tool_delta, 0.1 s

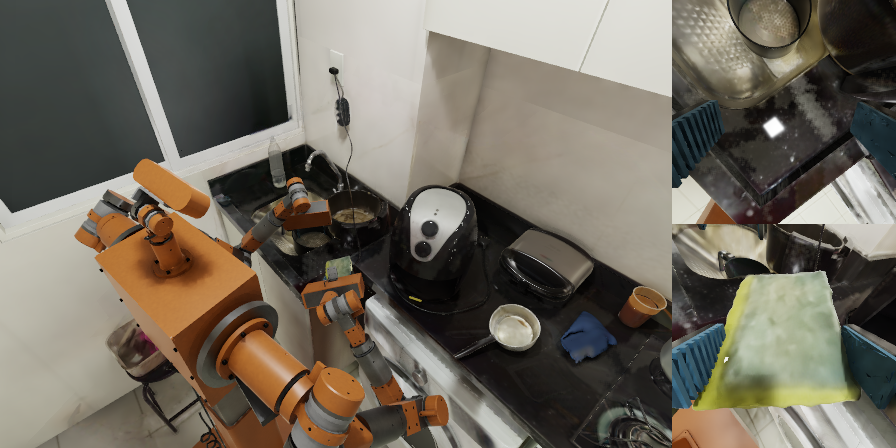R -4 866 720, 11 55 83, 97 -25 4, 76. L -98 888 949, 9 94 32, 99 -11 4, 88. Camera 985, -1 67 74, 100 1 0

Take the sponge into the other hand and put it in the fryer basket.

R500500500500500500494 L464538467491498498499
